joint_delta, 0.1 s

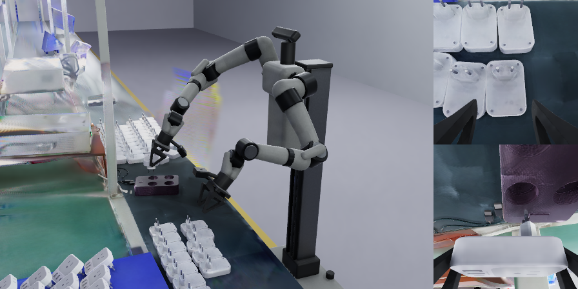R joints -63 21 -73 -79 -59 -11 -61, 562 -38 112, 48 -13 -87, 26 97 0, 82. L joints 9 40 21 -122 42 67 -2, 484 372 89, 65 -1 -76, -1 -100 1, 53. Camera 921 1695 819, -32 -88 -34, -94 35 0

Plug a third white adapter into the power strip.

R503501501502504496503459 L500500500500500500500501
